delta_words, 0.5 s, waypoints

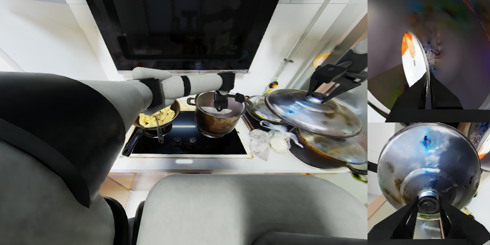R 470 195 318, 0 100 0, -34 0 94, 42. L 207 375 475, 20 96 19, -17 22 -96, 6. Base. Camera 559, 0 71 70, 100 0 0

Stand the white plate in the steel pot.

R right 0 close 42 L right 3 down 7 near 2 tipnear 1 close 6 B500500500
